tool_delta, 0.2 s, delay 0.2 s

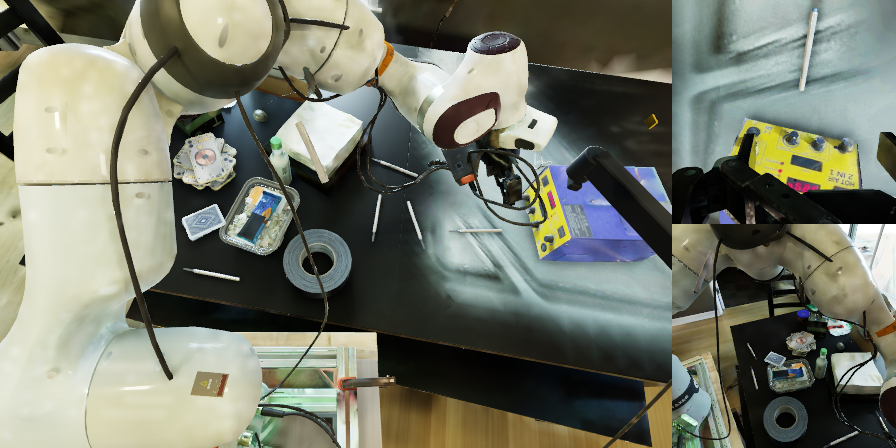R 378 645 406, 40 90 -16, -11 22 97, 89. Camera 809, 3 90 44, 100 -4 0

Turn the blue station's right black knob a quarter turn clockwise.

R439505515510476507500
